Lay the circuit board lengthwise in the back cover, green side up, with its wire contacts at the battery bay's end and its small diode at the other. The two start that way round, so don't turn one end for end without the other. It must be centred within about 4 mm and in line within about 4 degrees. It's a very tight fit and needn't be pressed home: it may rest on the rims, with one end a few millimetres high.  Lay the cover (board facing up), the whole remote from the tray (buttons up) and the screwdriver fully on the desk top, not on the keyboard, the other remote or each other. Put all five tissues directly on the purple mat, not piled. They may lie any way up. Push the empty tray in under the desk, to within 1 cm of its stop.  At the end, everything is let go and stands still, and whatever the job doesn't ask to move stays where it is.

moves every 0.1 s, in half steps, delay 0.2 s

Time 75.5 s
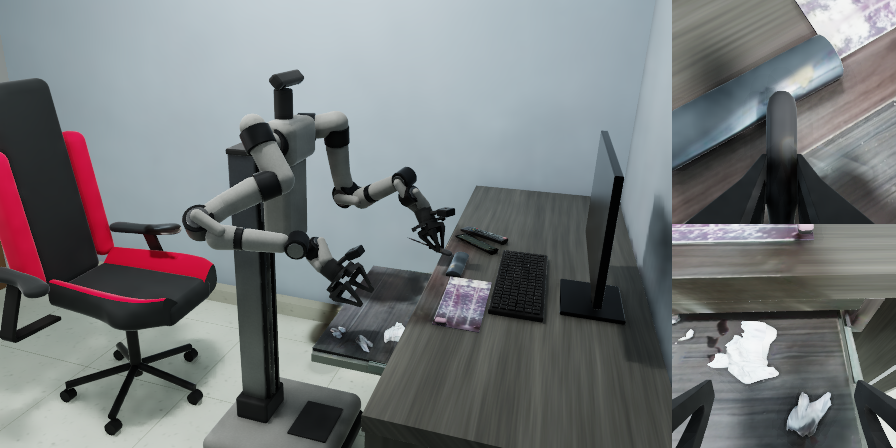C520 R521690609578554468462500407089e403645638 L584684680537580454423499436018e510659754

L575496519499510498490e556442531
L581498528501508497490
L578502522499510498490
L573504520499510498490
L566506518501510497490
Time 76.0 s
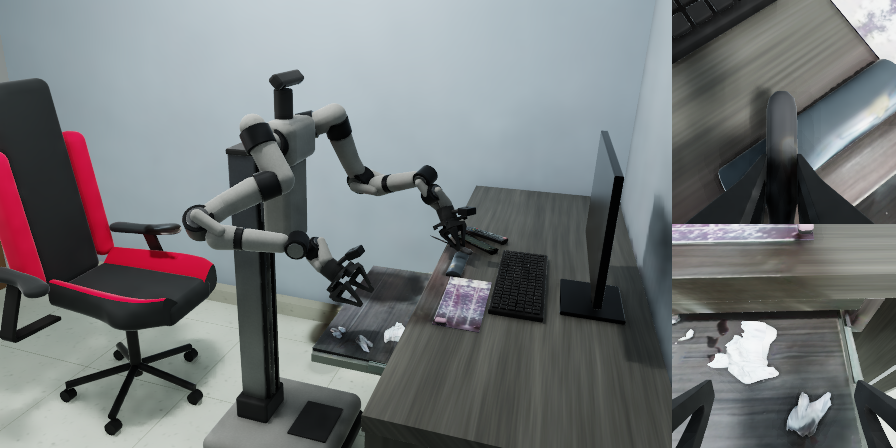C520 R521690609578554468462500407089e403645638 L602685684532580450417498445018e523646759

L559506517501508497490
L547508513501506497490
L537506508499506498490
L525500499
L517504500
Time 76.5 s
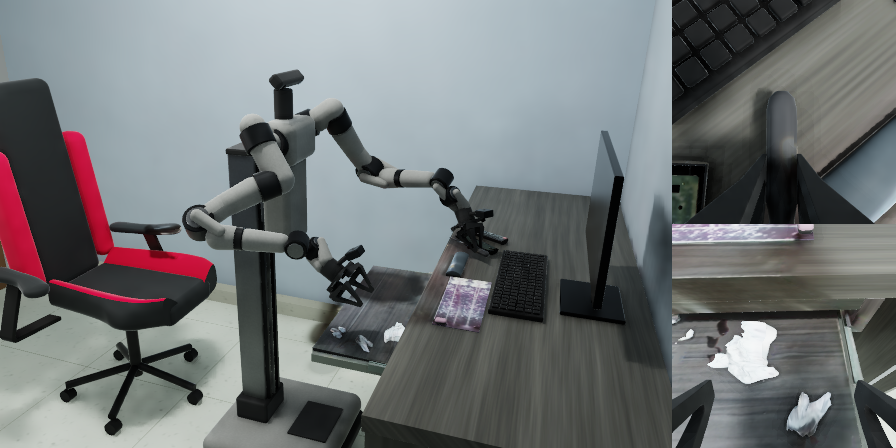C520 R521690609578554468462500407089e403645638 L615689688530580449414499449018e529638758

L513510500
L509514501
L507512502
L506508500500504500490
L507510502
